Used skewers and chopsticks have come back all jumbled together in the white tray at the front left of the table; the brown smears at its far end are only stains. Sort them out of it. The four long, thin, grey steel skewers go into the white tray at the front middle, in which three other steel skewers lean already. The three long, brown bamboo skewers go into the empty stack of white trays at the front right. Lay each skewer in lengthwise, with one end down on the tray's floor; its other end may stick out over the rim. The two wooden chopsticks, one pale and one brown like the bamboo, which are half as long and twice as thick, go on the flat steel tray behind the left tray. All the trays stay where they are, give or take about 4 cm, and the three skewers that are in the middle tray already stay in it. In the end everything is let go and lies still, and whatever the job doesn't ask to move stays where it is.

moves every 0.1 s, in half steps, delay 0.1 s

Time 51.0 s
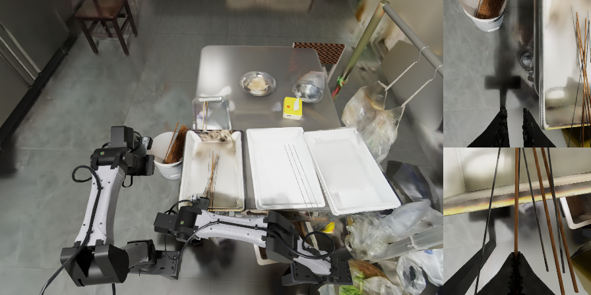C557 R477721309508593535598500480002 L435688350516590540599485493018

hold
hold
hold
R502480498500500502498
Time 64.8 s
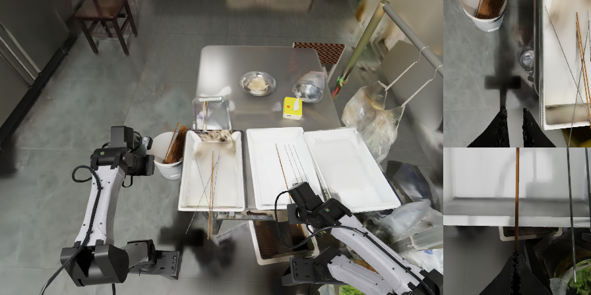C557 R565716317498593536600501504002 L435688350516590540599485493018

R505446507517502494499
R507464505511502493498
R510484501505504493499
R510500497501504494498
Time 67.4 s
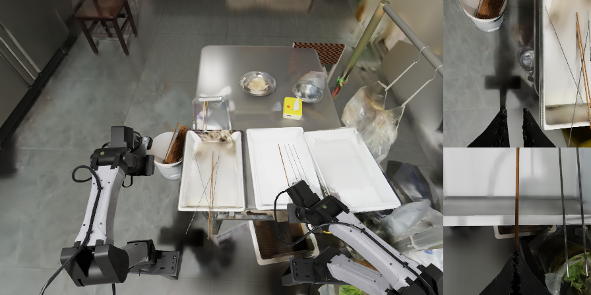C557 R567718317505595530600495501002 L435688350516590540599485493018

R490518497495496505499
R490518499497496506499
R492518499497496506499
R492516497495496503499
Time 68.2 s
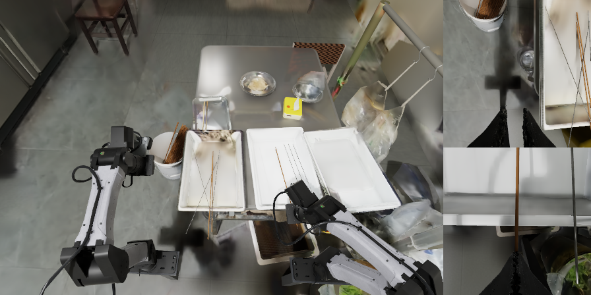C557 R565720317502596529600497503002 L435688350516590540599485493018

hold
hold
hold
R502500498500500500507
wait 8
R500496500502500502509
R500494502
R500494500
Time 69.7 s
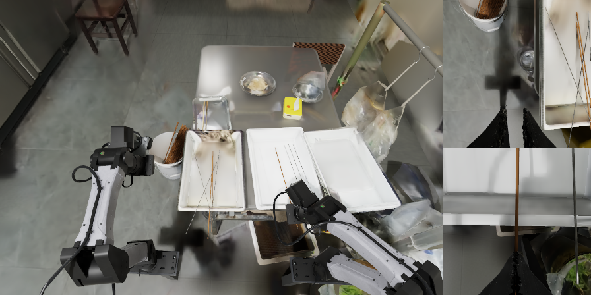C557 R565720317502596529600497503002 L435688350516590540599485493018

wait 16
R500500502
R500502502
hold
hold
hold
hold
hold
hold
R500504498498500498514
R500504498
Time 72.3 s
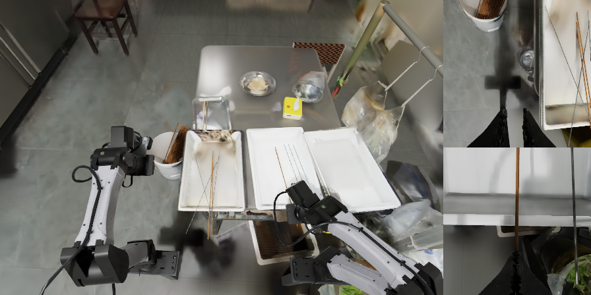C557 R565720317501596529600498504008 L435688350516590540599485493018

R500504498498500498496
R502504498498500498490
R502504498
R502504498498500498505
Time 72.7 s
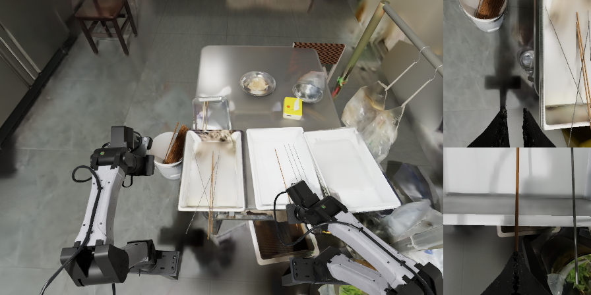C557 R565720317501596529600498504001 L435688350516590540599485493018

R502504498498500498505
R502504498498502498505
R502504498
hold
hold
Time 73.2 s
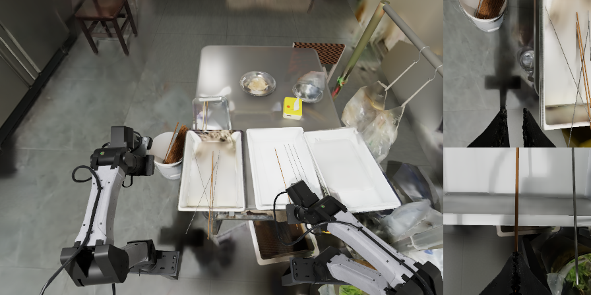C557 R565720317502596529600497504002 L435688350516590540599485493018

hold
R502488502508502503514
R499474504515502508514
R499454508526500514507
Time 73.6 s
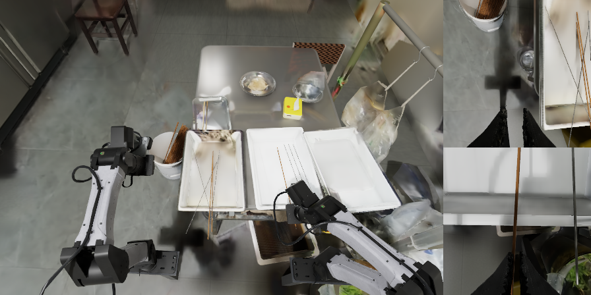C557 R565718317499595532600499504015 L435688350516590540599485493018

R498440512536500519500
R499454538526500514500
R499474564515502506500
R495486592508500501500
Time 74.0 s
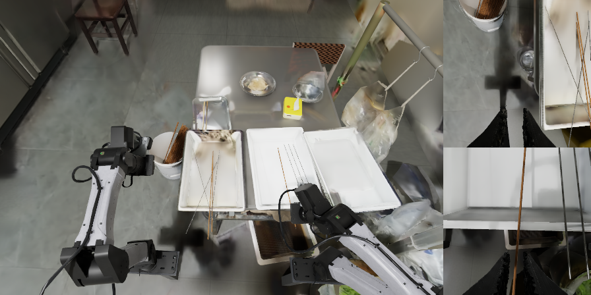C557 R567713319496591541600504501015 L435688350516590540599485493018

R482478584513494506500
R471464595521490511500
R470458603523490511500
R472462619519490509500
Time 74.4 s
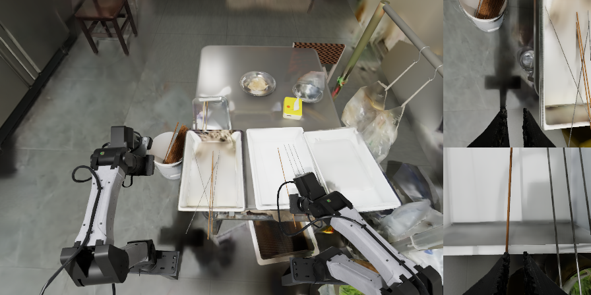C557 R567715329499593538600501500015 L435688350516590540599485493018

R472464601519490509500
R474464601521490511500
R473464605519490511500
R476466620517492508500
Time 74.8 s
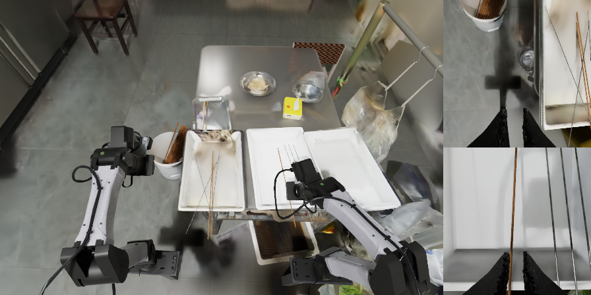C557 R567715341499592538600501500015 L435688350516590540599485493018

R476468600519492509500
R477468598519492509500
R480468602517492508500
R479468620517492506500
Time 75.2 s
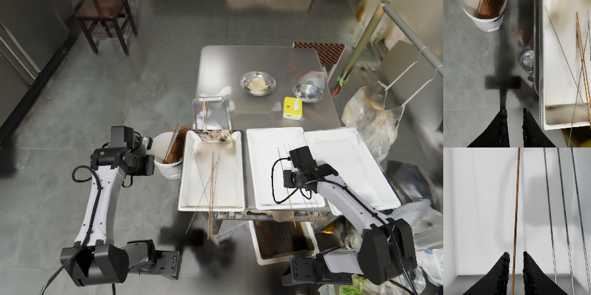C557 R566715353499592539600501500016 L435688350516590540599485493018

R480470598517492506500
R481470596517492506500
R482470601515492506500
R482472617515494506500
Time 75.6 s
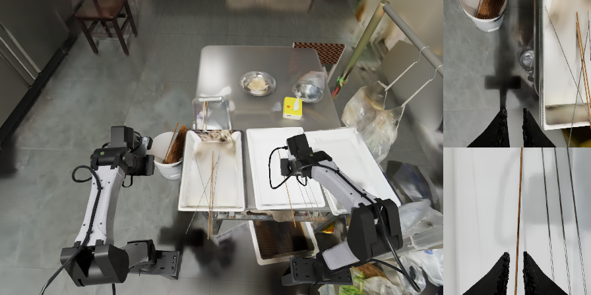C557 R565714365499591541600500501016 L435688350516590540599485493018

R485476593513494506500
R486482589511494506500
R485484593511492506500
R485490609511494506500
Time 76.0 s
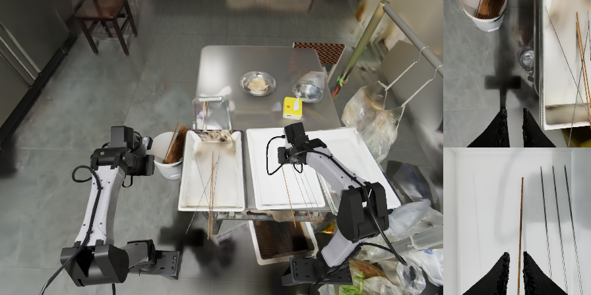C557 R564713378499590543600500501016 L435688350516590540599485493018

R489494581510494503500
R490502575508494503500
R490506573508492503500
R489508579508494503500
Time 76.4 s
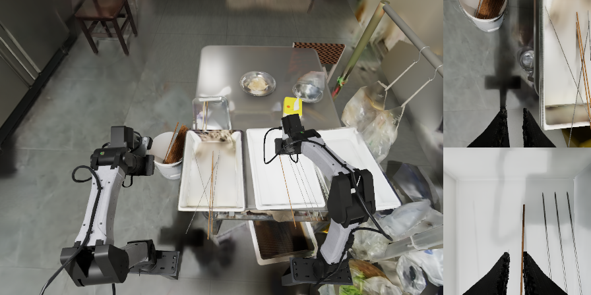C557 R563716389500590544600500501016 L435688350516590540599485493018

R492510570506494503500
R492504555507494505500
R493500548507494505500
R492500541507494505500
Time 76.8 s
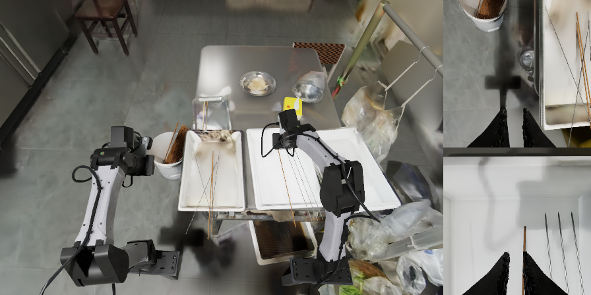C557 R563719396500590544600499501016 L435688350516590540599485493018

R490500543507494505500
R491500539508494503500
R491500539508494503500
R493498537507494505500
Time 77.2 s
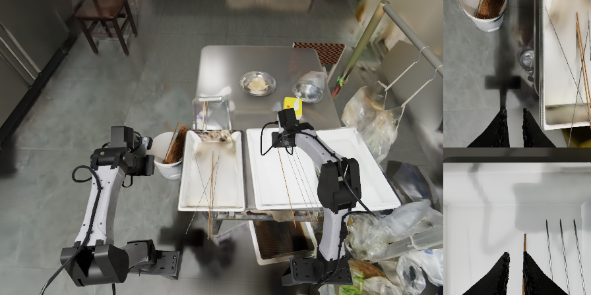C557 R563721399500590544600499501016 L435688350516590540599485493018

R493498539507494505500
R493496535507494505500
R494494531507494505500
R493492525507494505500
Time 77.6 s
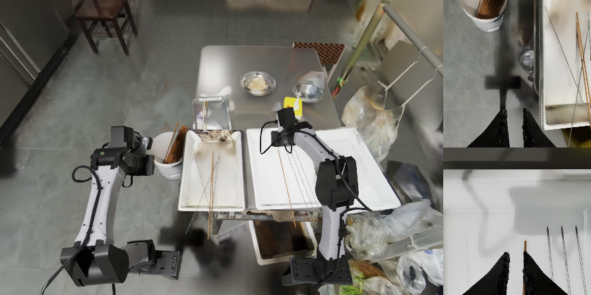C557 R563722401500590544600499501016 L435688350516590540599485493018

R493490523507494505500
R493490523507494505500
R493490523507494505500
R493490521508496503500
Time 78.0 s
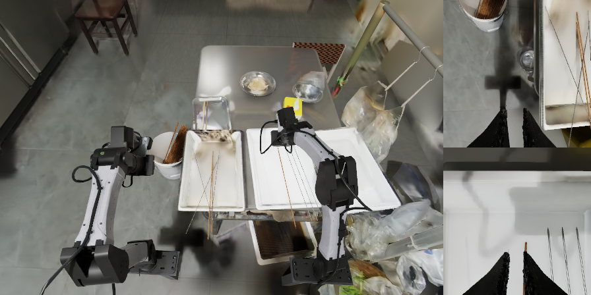C557 R562722402499590544600500503016 L435688350516590540599485493018

R494494517506498503500
R494494513
R497496510
R497496506
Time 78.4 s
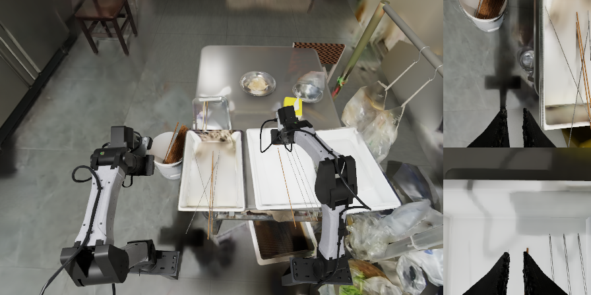C557 R562721404497589546600501504016 L435688350516590540599485493018

R499498504
hold
hold
hold
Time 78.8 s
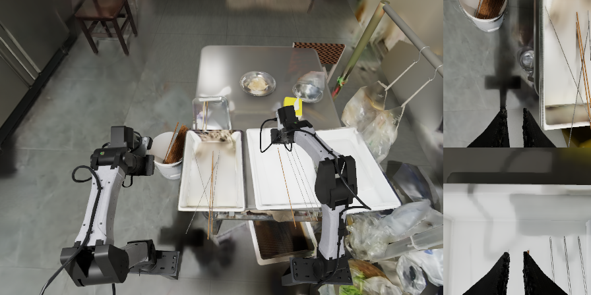C557 R562721404497588547600501504016 L435688350516590540599485493018

R506512499498502500500
R510526497494504499500
R517538496492504499500
R519542495490506499500
R517536494492506499500
R513528494492504499500
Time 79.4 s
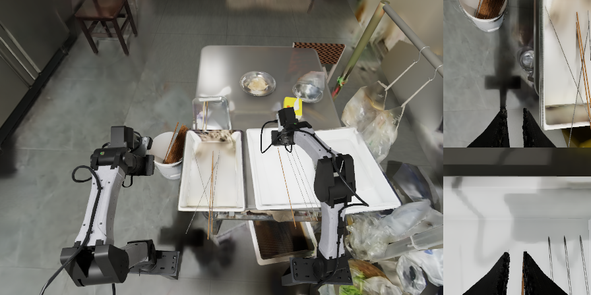C557 R564727404499590543600501502016 L435688350516590540599485493018

R511524493494504499500
R511522493494504499500
R511522493494506499500
R511522493494506499500
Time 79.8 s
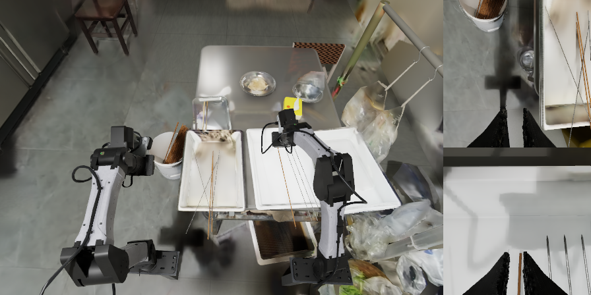C557 R565729404499591541600500501016 L435688350516590540599485493018

R509522493494506499500
R509516493496504499500
R507510495
R507506495
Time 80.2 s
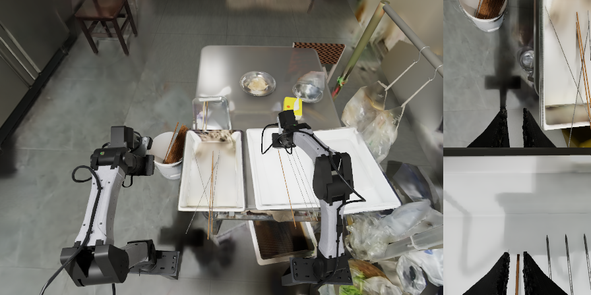C557 R566731404500591540600500501016 L435688350516590540599485493018

R505506493
R505508493
R505508491
R505508491
R505508493
R503508492
R503508492
R503506492
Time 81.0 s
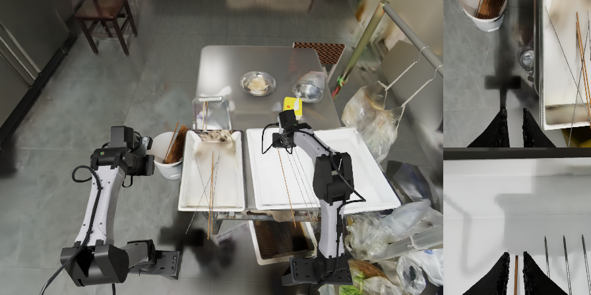C557 R566731404500591540600500500016 L435688350516590540599485493018

R503506492
R503502494
R501500496
hold
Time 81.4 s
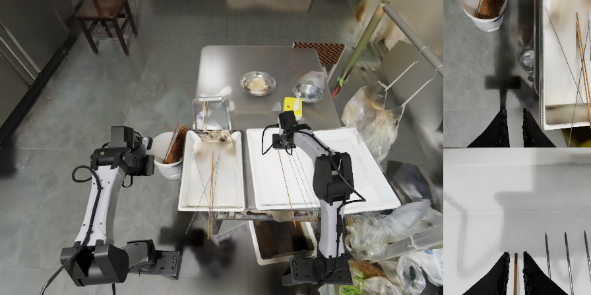C557 R566733403500592539600500499016 L435688350516590540599485493018

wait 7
R502504498498500500500
R502512498
R503518496496500499500
R503524496494500499500
R503524496
R503530496494500499500
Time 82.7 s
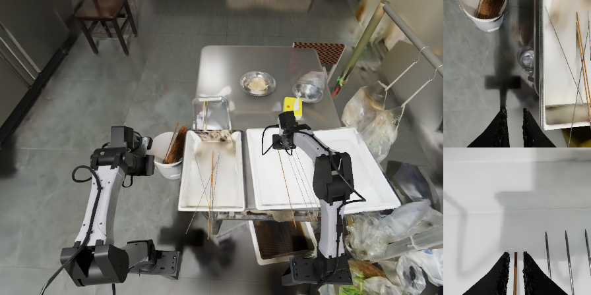C557 R566733403500592539600500499016 L435688350516590540599485493018

R503536494492500499500
R503538494492500499500
R503534496492500499500
R503526496494500499500
R502522498
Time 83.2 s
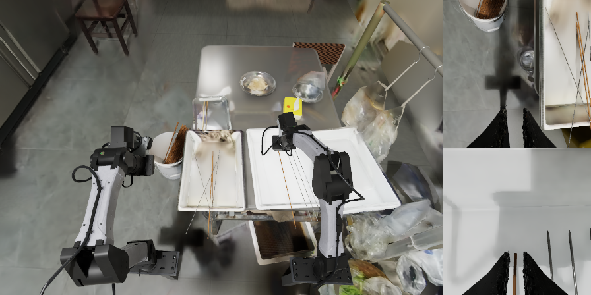C557 R566735402500593537600500499016 L435688350516590540599485493018

R502518498
R502518498
R502516498
R502510500
